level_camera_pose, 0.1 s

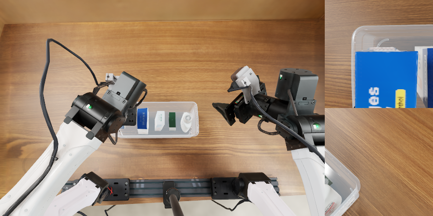R 192 537 211, -50 68 54, 74 0 68, 95. L -129 575 174, -13 92 36, 99 13 1, 24. Camera 788, 0 95 30, 100 0 0
R548634303450568554574500568095 L468644293487592536599513501024

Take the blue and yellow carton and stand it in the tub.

R548634303450568554574500568096 L468651294488592537599512501022
